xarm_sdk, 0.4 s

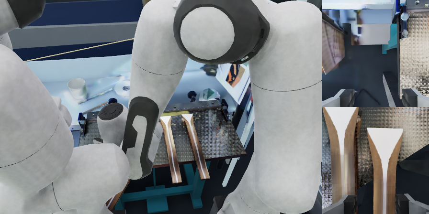R 198 142 39, -2 -2 -100, -51 -86 2, 46. L 305 400 142, 0 0 -100, -1 -100 0, 56. Camera -230 71 744, 71 -10 -70, -14 -99 0
right.set_servo_cartesian([197.8, 142.0, 38.7, 178.6, 0.2, -30.8])
right.set_gripper_position(501)
left.set_servo_cartesian([305.2, 400.3, 141.7, 179.9, -0.1, -0.3])
left.set_gripper_position(613)

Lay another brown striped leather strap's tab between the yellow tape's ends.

right.set_servo_cartesian([182.9, 131.4, 47.7, 180.1, 0.0, -31.0])
right.set_gripper_position(511)
left.set_servo_cartesian([305.1, 400.6, 141.7, 179.9, -0.1, -0.2])
left.set_gripper_position(626)
